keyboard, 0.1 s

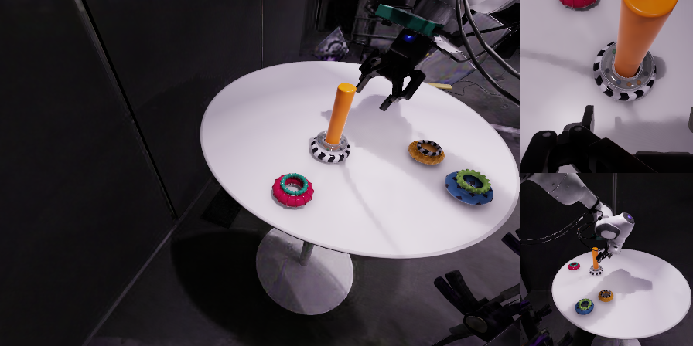R 270 328 556, -48 85 -22, -42 0 91, 88. Camera 464, 1 73 69, 100 -1 0

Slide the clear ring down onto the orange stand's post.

esc
